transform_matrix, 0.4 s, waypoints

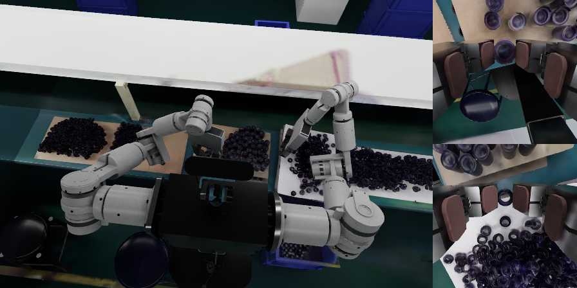R 454 -309 142, 1 14 -99, 94 -34 -4, 21. L 361 71 156, 0 -1 -100, -30 -96 1, 32. Camera -184 -2 1309, 48 3 -88, 10 -99 2
right matrix: 0.346 0.938 0.010 0.454 0.928 -0.344 0.141 -0.309 0.136 -0.039 -0.990 0.142; gripper: 0.021
left matrix: 0.955 -0.296 0.004 0.361 -0.296 -0.955 -0.011 0.071 0.007 0.010 -1.000 0.156; gripper: 0.032

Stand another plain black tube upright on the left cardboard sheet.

right matrix: 0.306 0.952 0.034 0.439 0.924 -0.305 0.231 -0.156 0.230 -0.039 -0.972 0.149
left matrix: 0.768 -0.640 0.003 0.446 -0.640 -0.768 -0.005 0.198 0.006 0.002 -1.000 0.134
